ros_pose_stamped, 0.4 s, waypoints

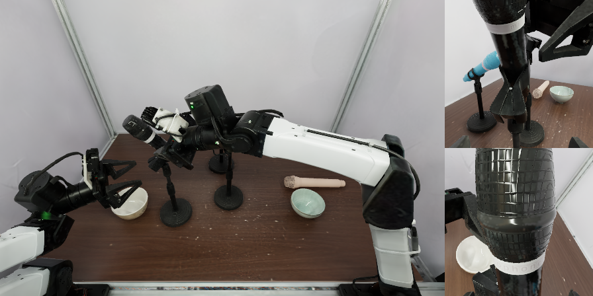R 255 152 319, 41 81 -41, 90 -27 35, 69. L 218 239 244, 45 -89 11, -89 -45 -2, 76. Camera -172 6 645, 78 0 -63, 0 -100 0
right_pose: {position: {x: 0.2546, y: 0.1517, z: 0.3191}, orientation: {x: -0.614, y: -0.575, z: -0.507, w: 0.189}}
right_gripper: {position: 0.0691}
left_pose: {position: {x: 0.2177, y: 0.2387, z: 0.2442}, orientation: {x: 0.563, y: -0.355, z: 0.640, w: 0.384}}
left_gripper: {position: 0.0762}

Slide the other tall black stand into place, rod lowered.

right_pose: {position: {x: 0.2384, y: 0.0830, z: 0.3540}, orientation: {x: -0.583, y: -0.562, z: -0.533, w: 0.244}}
right_gripper: {position: 0.0701}
left_pose: {position: {x: 0.2192, y: 0.2481, z: 0.2355}, orientation: {x: 0.603, y: -0.303, z: 0.654, w: 0.342}}
left_gripper: {position: 0.0759}
